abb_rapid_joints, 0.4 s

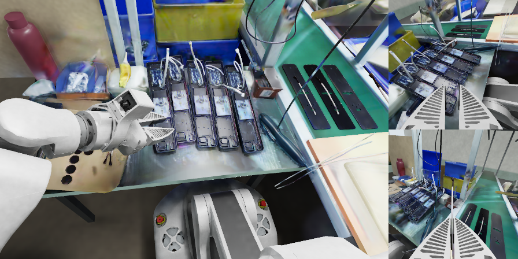R joints -143 -12 78 -141 47 -15 56, 276 -415 264, 84 35 -41, 44 -88 15, 4. L joints 108 56 -50 -147 -31 49 -59, 382 193 212, 44 -60 -67, -88 -43 -21, 30. Camera 35 212 706, 54 -16 -82, -17 -98 7
T_ROB_R: MoveAbsJ [-142.9,-11.8,77.6,-141.1,47.1,-14.7,56.5], vmax, fine, tool0;
T_ROB_R: g_MoveTo 3.7;
T_ROB_L: MoveAbsJ [107.7,55.8,-49.7,-147.4,-31.5,48.9,-59.3], vmax, fine, tool0;
T_ROB_L: g_MoveTo 29.7;

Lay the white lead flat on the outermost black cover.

T_ROB_R: MoveAbsJ [-138.4,-30.3,76.1,-127.7,51.6,-27.2,45.3], vmax, fine, tool0;
T_ROB_R: g_MoveTo 0.0;
T_ROB_L: MoveAbsJ [107.9,56.1,-49.9,-147.3,-32.1,48.7,-59.0], vmax, fine, tool0;
T_ROB_L: g_MoveTo 31.4;
